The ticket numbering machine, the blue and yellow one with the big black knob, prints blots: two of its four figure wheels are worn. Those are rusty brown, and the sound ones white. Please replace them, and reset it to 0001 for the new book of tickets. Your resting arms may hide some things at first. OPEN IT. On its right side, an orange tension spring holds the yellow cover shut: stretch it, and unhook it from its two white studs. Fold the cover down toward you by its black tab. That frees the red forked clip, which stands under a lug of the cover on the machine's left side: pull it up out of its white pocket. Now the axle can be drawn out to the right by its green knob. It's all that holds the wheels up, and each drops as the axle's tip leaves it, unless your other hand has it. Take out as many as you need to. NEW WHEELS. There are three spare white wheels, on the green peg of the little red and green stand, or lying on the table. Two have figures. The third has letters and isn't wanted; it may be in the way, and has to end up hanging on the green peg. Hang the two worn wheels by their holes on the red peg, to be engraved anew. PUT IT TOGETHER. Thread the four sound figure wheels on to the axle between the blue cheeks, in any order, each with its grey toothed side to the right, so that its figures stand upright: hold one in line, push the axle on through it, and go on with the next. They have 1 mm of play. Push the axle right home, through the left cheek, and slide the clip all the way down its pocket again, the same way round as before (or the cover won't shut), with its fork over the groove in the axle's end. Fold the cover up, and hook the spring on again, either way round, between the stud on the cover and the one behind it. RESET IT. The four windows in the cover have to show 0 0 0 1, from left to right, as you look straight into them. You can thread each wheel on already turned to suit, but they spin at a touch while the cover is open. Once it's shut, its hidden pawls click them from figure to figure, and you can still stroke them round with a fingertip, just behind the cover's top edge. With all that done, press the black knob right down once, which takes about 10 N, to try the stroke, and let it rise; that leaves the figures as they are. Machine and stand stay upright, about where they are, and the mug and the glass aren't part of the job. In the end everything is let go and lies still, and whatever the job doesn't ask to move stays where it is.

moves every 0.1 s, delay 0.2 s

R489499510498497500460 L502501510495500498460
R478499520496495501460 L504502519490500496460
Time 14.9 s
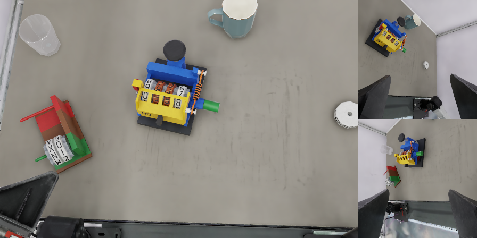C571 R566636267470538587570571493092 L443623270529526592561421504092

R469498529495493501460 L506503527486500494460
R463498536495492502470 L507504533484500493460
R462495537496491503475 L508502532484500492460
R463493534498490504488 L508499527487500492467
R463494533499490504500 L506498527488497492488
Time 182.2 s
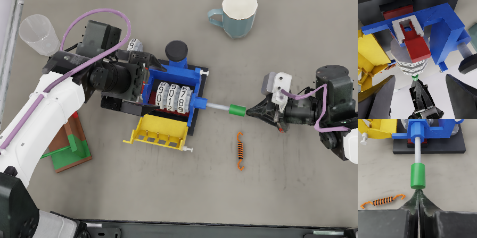C571 R525702320409534525526498597000 L475688330537590525522466592078

R500500498 L462481505496499508500
L454495506496499510500
L450502508496499512500
L450506510496500513500
L451506511497501513500
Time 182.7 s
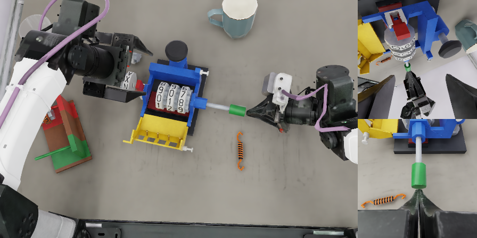C571 R524702320409533524525498597000 L466678335534590527520465591078

L456519510497501512500
L464530506497501511500
L472536503497502509500
L479539501497502507500
L483536502498501506500
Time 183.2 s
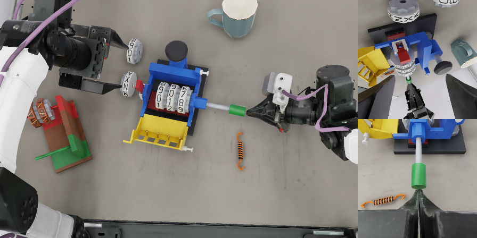C571 R524701320409533524525498597000 L454682339526593527522467592078

L487531503498501505500
L488527503499500504500
L489523503499500504500
L488522501498500504500
L488520501498500504500
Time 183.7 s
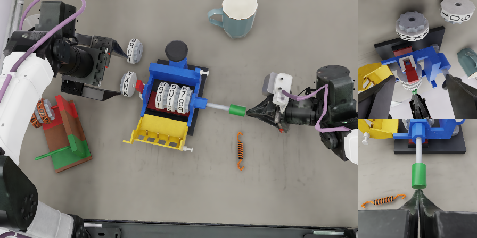C571 R525701319409533524525498597000 L452691339525593527523468592078

L488520501498500504500
L488521500497500504500
L488520499497500504500
L488516499497500504500
L488514498497500504500
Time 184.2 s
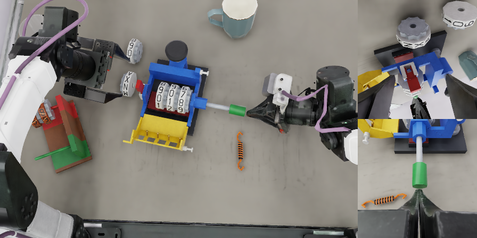C571 R525702319409533524525498597000 L452694340525593528524467591078

L489512498497499504500
L489512498496499504500
L489512497496499504500
L489511497496499504500
L490510497496500503500
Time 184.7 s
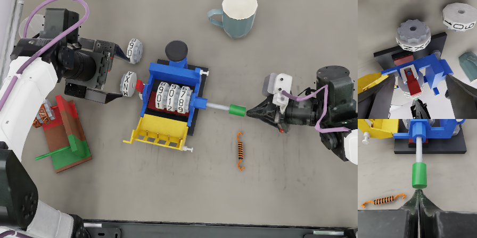C571 R525701319409533524525498597000 L452695340524593528524466591078

L493507497497500503500
L496504496
L499501497
L501499497
L501499498
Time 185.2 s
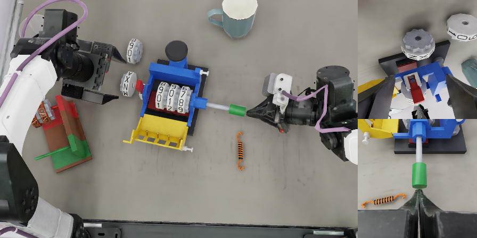C571 R525701319409533524525498597000 L449698340521594526524470592078

L501499499
L501498500
L501498501
L501498501
L501498501
L501498501
L501498501
L500498501
L502513506
L504525509
L504527510
L503532510
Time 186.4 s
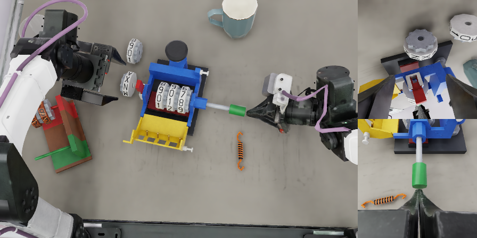C571 R525701319409533524525498597000 L449699340521595525525470592078

L504528511
L504525512
L504523511
L504520510
L504514507
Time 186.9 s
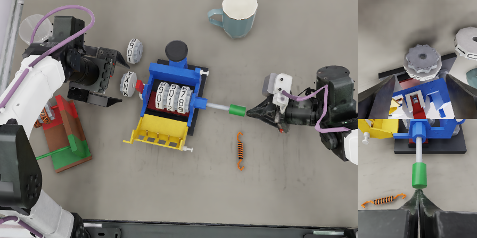C571 R525701319409533524525498597000 L449709342520595524525471593078

L504513506
L504513505
L504515504
L504516503
L505516503
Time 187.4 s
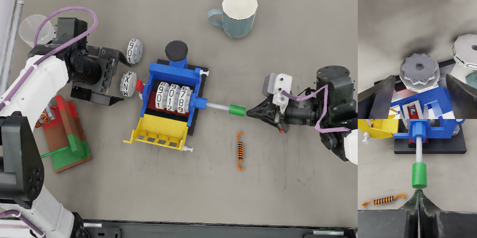C571 R525701319409533524525498597000 L449712344521594526525470592078

L505513503
L505510502
L504508501
L504507500
L504507500
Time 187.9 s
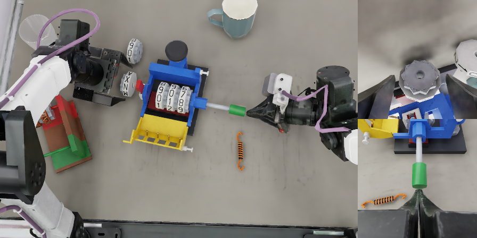C571 R525701319409533524525498597000 L450715345521594526525470592078

L504507500
L504506500
L502504500
hold
hold
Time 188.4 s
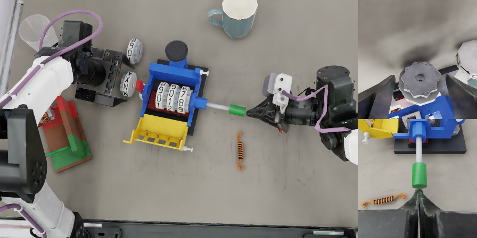C571 R525701319409533524525498597000 L451716345521595525525470592078

hold
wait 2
L500500500500500500491
L500500500500500500491
L500500500500500500482
L500500500500500500482
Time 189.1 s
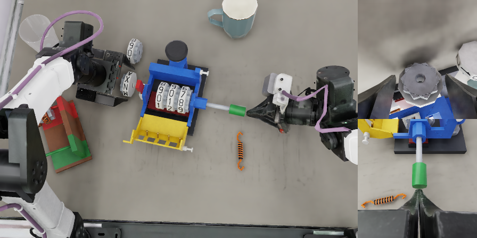C571 R525701319409533524525498597000 L451716345521594525524470592070

L500500500500500500482
L500500500500500499482
L500500500500500499491
L500500500500500499491
L499483499500500500491
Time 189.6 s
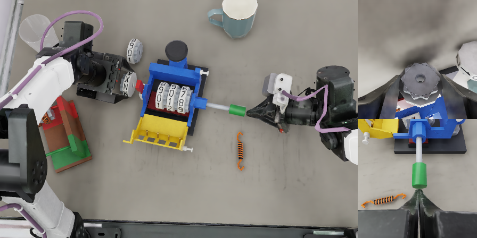C571 R525701319409533524525498597000 L451716345521594525524470592062

L499466499
L497443498
L496422499
L496429501504500499490
L495427496
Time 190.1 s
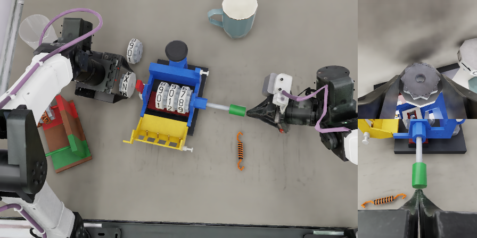C571 R525701319409533524525498597000 L451709345520595523524473593062

L495429490
L482434481498496500490
L469437472500492501490
L459458461499489501490
L457471458500487501490
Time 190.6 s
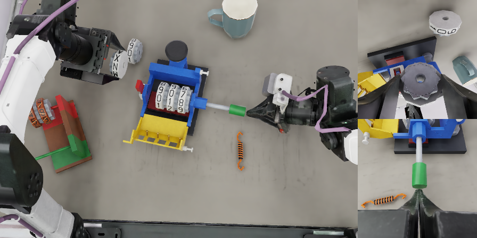C571 R525701319409533524525498597000 L448687345520594526522470593062

L460484459500488501490
L473493469499492501490
L473494474499492501490
L471493474501491502490
L465493468501489502490
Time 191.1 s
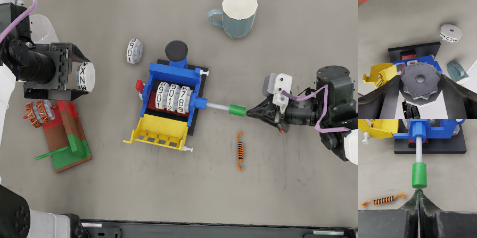C571 R525701319409533524525498597000 L433681333515595528506471595062

L471491474502492502490
L472489474502493502490
L472493473501493502490
L467496467500491502490
L474494473501493502490
